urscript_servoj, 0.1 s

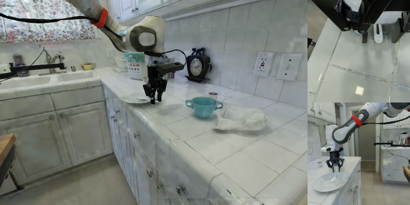R joints 0 47 7 -82 -7 128 -98, 722 75 28, 0 0 -100, 96 29 0, 43. Camera 398 -503 286, 44 82 -37, 87 -49 -3
servoj([0.0064, 0.8232, 0.1246, -1.4233, -0.1162, 2.2372, -1.7091])
rq_move(131)

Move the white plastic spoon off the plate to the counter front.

servoj([0.0060, 0.8184, 0.1259, -1.4286, -0.1153, 2.2345, -1.7107])
rq_move(133)
